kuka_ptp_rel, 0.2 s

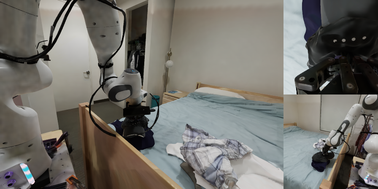R joints -53 21 46 -150 -2 180 -64, 500 1 238, 30 20 -93, -81 58 -13, 8. Camera 82 -503 594, 64 72 -26, 75 -65 6

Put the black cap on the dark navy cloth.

PTP_REL {A1 1.95, A2 0.63, A3 -1.95, A4 0.09, A5 0.07, A6 1.01, A7 0.15}
GRIP(0.4)
